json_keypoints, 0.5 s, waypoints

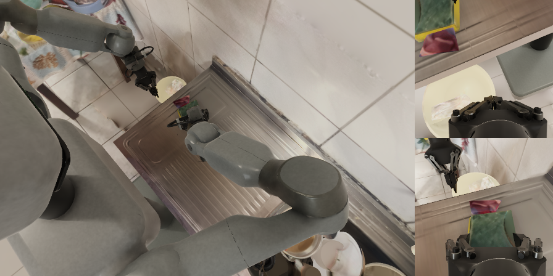R 387 136 21, 25 56 -79, 94 -34 6, 77. L 354 321 -47, 4 -45 -89, -93 30 -19, 4. Camera 160 -210 949, 21 24 -95, 74 -67 0
{"right": {"points": [356.8, 67.9, 115.0, 341.8, 151.9, 17.8, 432.5, 119.3, 23.5]}, "left": {"points": [349.5, 374.6, 60.2, 342.8, 324.7, -49.4, 364.9, 317.6, -45.0]}}

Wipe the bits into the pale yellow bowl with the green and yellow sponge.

{"right": {"points": [360.1, 96.7, 110.8, 352.2, 180.9, 16.8, 427.3, 153.8, 20.2]}, "left": {"points": [349.2, 374.4, 60.2, 344.3, 324.0, -49.1, 363.0, 318.0, -45.3]}}
